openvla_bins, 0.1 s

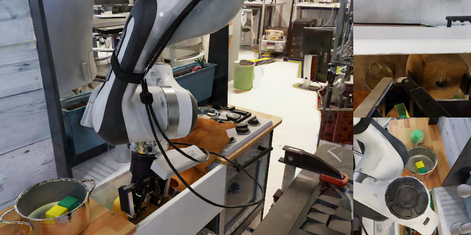R -72 225 740, -7 96 27, -60 17 -78, 60. Camera 430, 0 -93 -37

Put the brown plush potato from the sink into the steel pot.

128 122 126 128 128 128 59
